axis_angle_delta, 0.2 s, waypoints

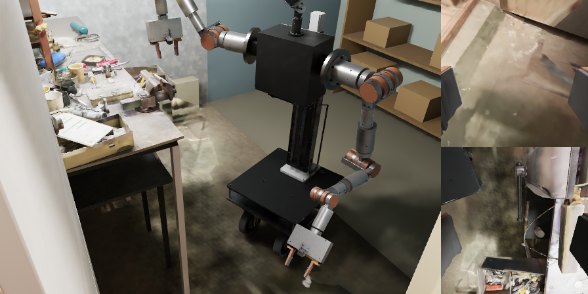R 496 -372 192, 6 17 -98, 95 -32 1, 72. L 657 460 -386, 73 1 -68, 1 -100 0, 72. Base. Head -40 35. Camera 1554 878 788, -62 -55 -56, -67 75 0

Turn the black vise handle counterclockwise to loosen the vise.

right position: -0.1 -0.4 -1.0; rotation: -0.80 0.30 0.52 0.9; gripper: 6.7
left position: 0.0 0.0 0.0; rotation: 0.83 0.21 0.51 0.1
